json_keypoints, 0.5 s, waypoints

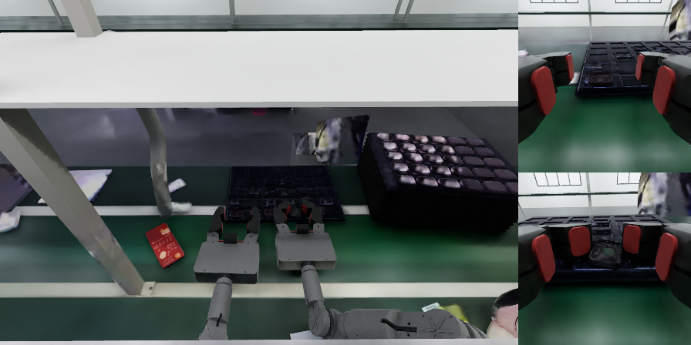R 770 -139 771, 98 0 -18, 0 -100 -1, 13. L 709 83 796, 97 -5 -24, -6 -100 -4, 106. Base. Camera 133 0 1529, 74 0 -68, 0 -100 -1
{"right": {"points": [651.5, -139.2, 793.0, 769.5, -122.4, 771.7, 769.6, -155.2, 771.3]}, "left": {"points": [592.8, 88.2, 825.5, 705.3, 19.8, 793.6, 712.7, 145.5, 799.0]}, "base": [0.0, 0.0, 0.000]}

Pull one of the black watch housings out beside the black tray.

{"right": {"points": [658.2, -137.4, 792.5, 776.1, -127.8, 769.9, 776.0, -147.8, 769.8]}, "left": {"points": [592.3, 88.2, 825.1, 704.9, 19.9, 793.2, 712.2, 145.2, 798.5]}, "base": [-0.1, -0.1, 0.000]}
